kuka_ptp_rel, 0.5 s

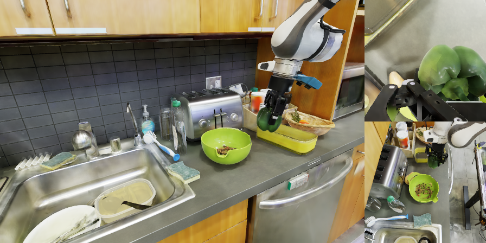R joints -6 -14 2 -151 17 143 -71, 443 -1 149, 12 16 -98, -81 59 0, 74. Camera -4 573 403, 85 -41 -34, -45 -89 -6

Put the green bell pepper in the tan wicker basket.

PTP_REL {A1 0.23, A2 0.15, A3 -0.16, A4 0.05, A5 -0.39, A6 0.07, A7 0.47}
GRIP(33.9)
